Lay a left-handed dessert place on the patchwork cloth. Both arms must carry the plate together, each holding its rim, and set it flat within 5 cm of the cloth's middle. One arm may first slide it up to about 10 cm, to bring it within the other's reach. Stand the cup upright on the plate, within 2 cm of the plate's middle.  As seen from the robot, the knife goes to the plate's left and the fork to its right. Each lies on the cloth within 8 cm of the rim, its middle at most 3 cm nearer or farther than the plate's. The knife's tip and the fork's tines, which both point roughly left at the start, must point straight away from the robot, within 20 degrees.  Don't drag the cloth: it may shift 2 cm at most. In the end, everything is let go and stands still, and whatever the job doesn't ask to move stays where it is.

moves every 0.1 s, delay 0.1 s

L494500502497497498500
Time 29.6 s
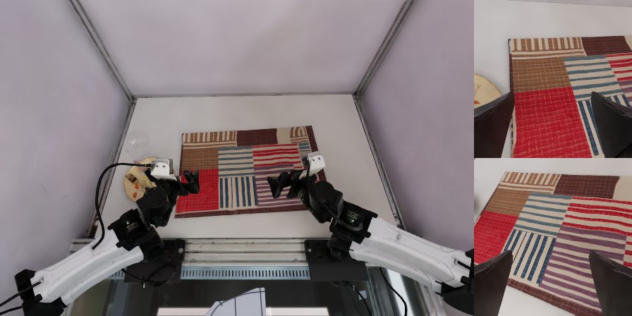C560 R533672332456523587589524539085 L453673336515515598598487487084

L488500504494494496500
L472501509485485491500
L459498514478477485500
L446500518470468478466
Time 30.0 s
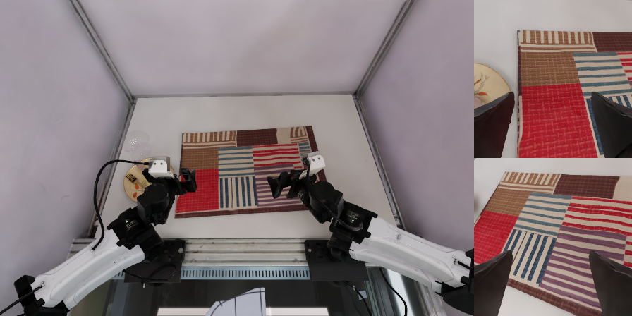C560 R533672332456523587589524539085 L448675338506523597599485498084

L441510518464464473466
L445526514461466471476
L453535511461469471500
L470539506467476474500
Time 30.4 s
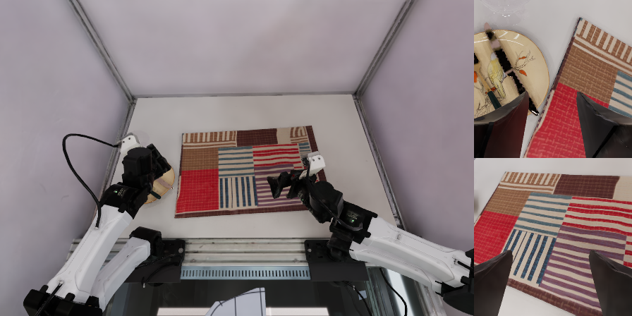C560 R533672332456523587589524539085 L425678345475557578585474547051

L480537504472480478500
L492527502481487484500
L497515502489491489500
L501502503496495493500
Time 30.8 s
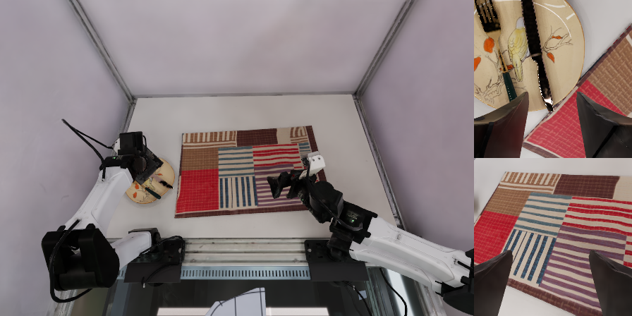C560 R533672332456523587589524539085 L417694346475584548568480571051

L501495504500497496500
L499491505502497498500
L498490506503497499500
L498490506503497499500
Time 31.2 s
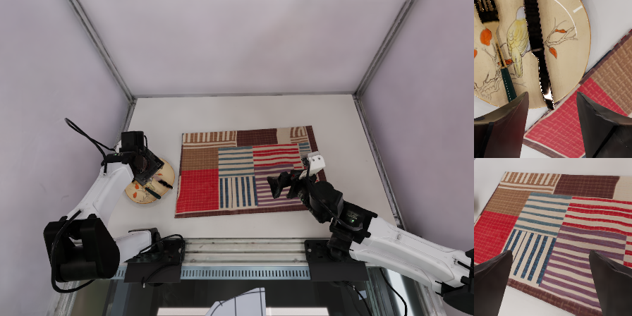C560 R533672332456523587589524539085 L418696345477587544566481573051

L498490506503498499500
L497490505503498499500
L498490505503498499500
L498490505503498499500
L497490505503498499500
L497490505503498499500
L497490505503498499500
L498490505503498499500
L498490505503498499500
L498490505
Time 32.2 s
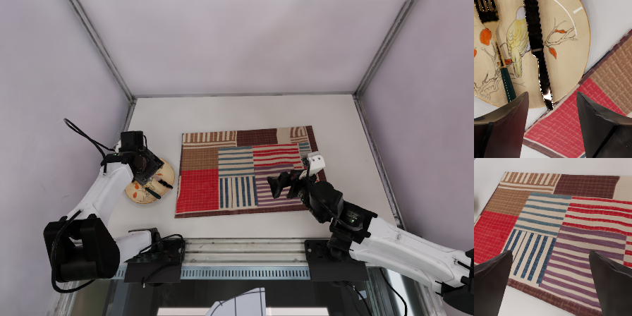C560 R533672332456523587589524539085 L418696345477587544565480573051

L498491504
L498492504
L498492504
L498492504
L498492504
L498492504
L499492504
L499493504
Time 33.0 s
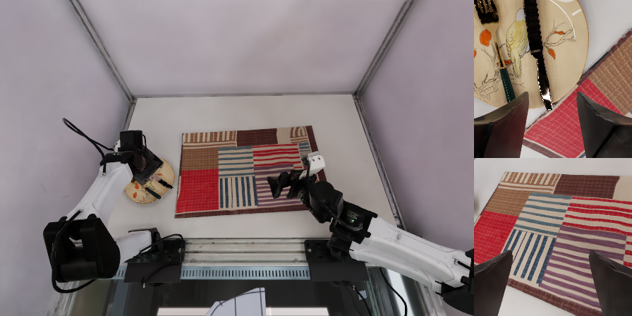C560 R533672332456523587589524539085 L418695346477586545564479574051

L500495502
L500498500
L500498500
L500498500
L500504500498499500500
L500511499495498499500
L500527497488497498500
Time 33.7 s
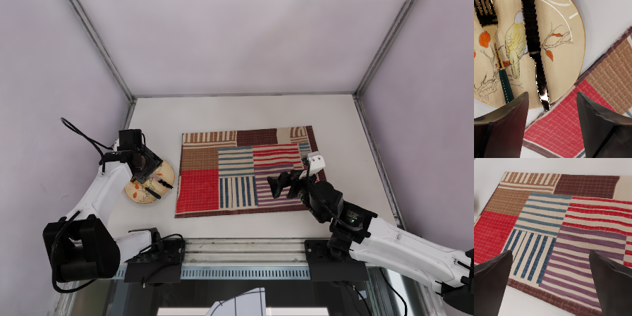C560 R533672332456523587589524539085 L418695346477586545563479574051

L500542496482495497500
L499547495479495496500
L499544496481495497500
L499532499486495498500
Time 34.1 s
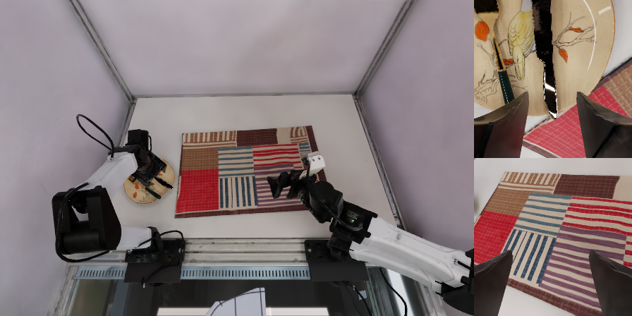C560 R533672332456523587589524539085 L418707345479594527560491579051

L500523501490496498500
L500514501494497499460
L499508501497498499460
L499504500498499500461
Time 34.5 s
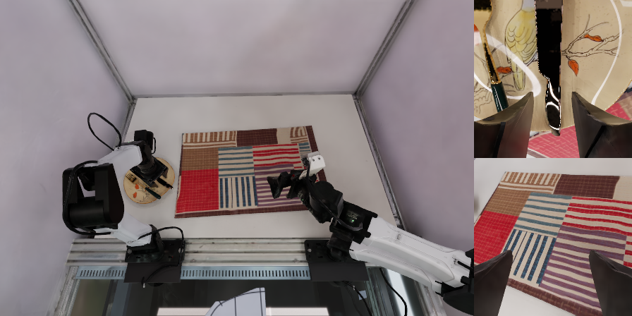C560 R533672332456523587589524539085 L418714345480597515558499582029

L499502500499499500484
L500502500499499500484
L500502499499499500484
L500502499
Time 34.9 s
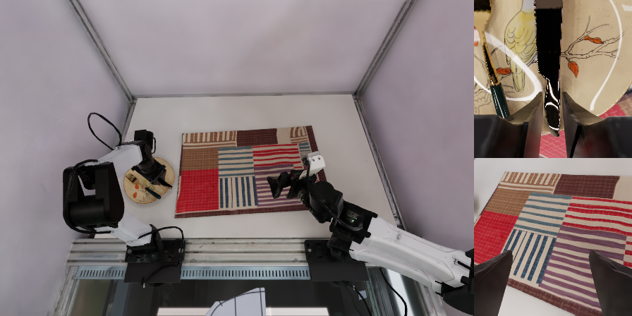C560 R533672332456523587589524539085 L418714345480597515557499582017

L500502499
L500502499
L500502499
L500502498
L500502498
L500502498
L500502498
L500502498
L500502497
L500502497
L500502498
L500502498
L500502498
L500502498
L500502498
L500502498
L500502498
L500495498502501501490
L500489498505502501490
L500470499513503502490
L500452499522505504490
L505439501527508505490
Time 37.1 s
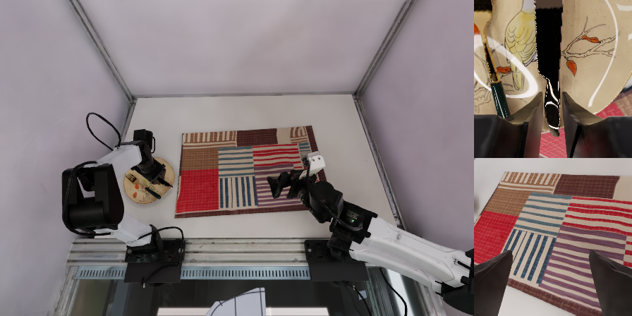C560 R533672332456523587589524539085 L417711345479596519557496582017

L510438502528512506490
L529458502518520506490
L545479501509527506490
L565502503499535507490
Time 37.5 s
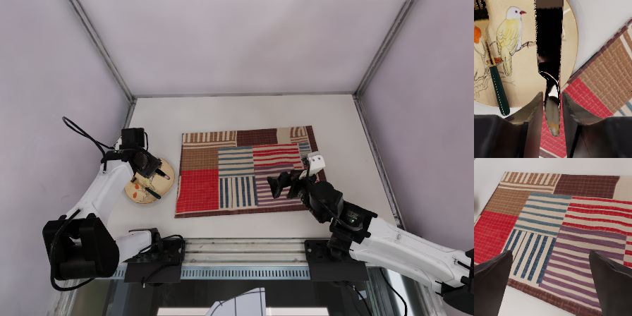C560 R533672332456523587589524539085 L424692348481585549568475569017

L575514505494539508490
L581519510492542509490
L583514517494542508490
L578510522496539506490
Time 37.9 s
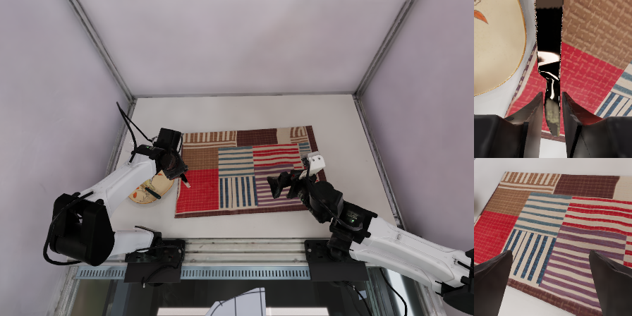C560 R533672332456523587589524539085 L446700347493591542589487543017

L575512522497536504490
L560520518495530503490
L548527513492524503490
L530527509493516503490
